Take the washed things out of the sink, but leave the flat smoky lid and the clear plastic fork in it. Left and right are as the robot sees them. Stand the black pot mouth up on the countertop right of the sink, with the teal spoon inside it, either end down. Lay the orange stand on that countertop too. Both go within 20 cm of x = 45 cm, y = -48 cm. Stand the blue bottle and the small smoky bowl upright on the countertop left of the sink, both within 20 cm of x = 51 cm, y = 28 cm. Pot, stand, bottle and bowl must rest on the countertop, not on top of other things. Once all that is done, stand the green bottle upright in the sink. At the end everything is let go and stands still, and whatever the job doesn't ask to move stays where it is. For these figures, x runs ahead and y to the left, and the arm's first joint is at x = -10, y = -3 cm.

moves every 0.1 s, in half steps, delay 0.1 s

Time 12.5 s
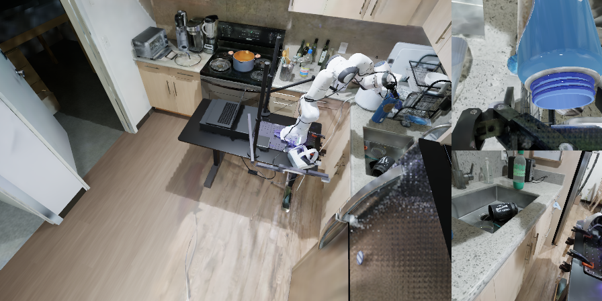C549 R829760612569571490516499599088e679683580

R419420505
R435428468496500520460
R450452459496500522460
R478468430497496538460
R513494399497492554460
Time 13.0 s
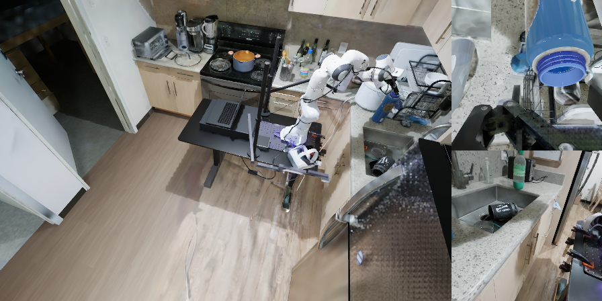C549 R821750609564576491515499599070e671681580

R542508371498490568469
R556542367500490568478
R560578375502490564488
R546620396503492555500
R528642414504492545500
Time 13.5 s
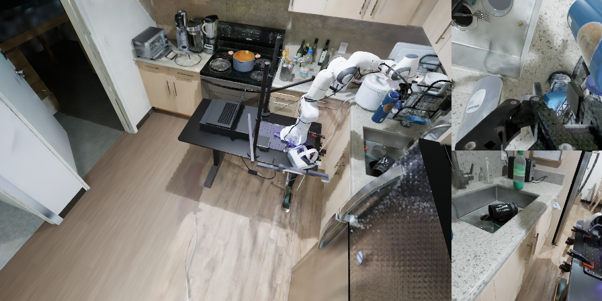C549 R823758582527596493509505599033e683685577

R506650430503494532500
R489650441502496524500
R479646448500498520500
R472648453499500514500
R476654458499500510500
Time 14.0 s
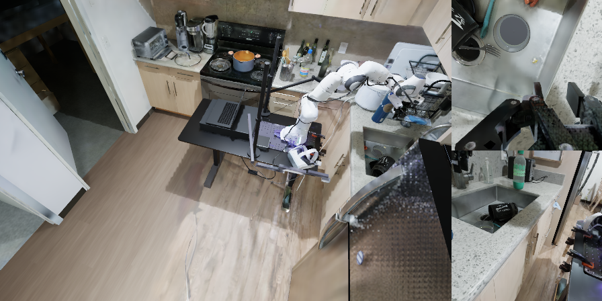C549 R821786571510599495505505600033e697693572

R478658458499500508500
R484662460499500508500
R490664461497500508500
R499664466497500506500
R507664470495498506500
